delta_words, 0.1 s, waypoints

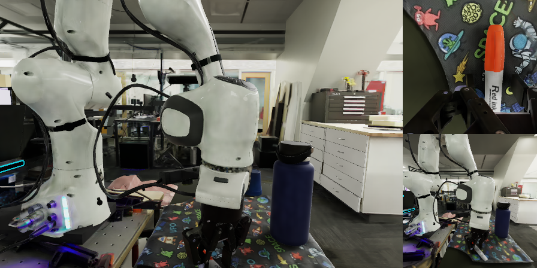R 31 300 400, -6 99 11, 84 0 54, 50. Camera 318, 0 12 99, 100 -2 0

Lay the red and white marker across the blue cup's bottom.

R left 1 up 1 tipaway 0 close 40
